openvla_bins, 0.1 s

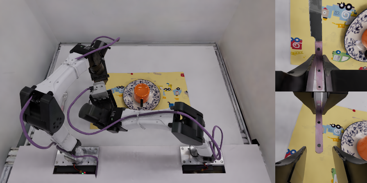R -154 26 768, -19 -66 73, 97 -23 4, 44. L -174 -49 808, -3 20 98, 97 -21 7, 12. Camera 851, 0 -49 -87

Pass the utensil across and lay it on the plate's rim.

128 128 130 128 128 128 125 128 128 128 128 128 128 0
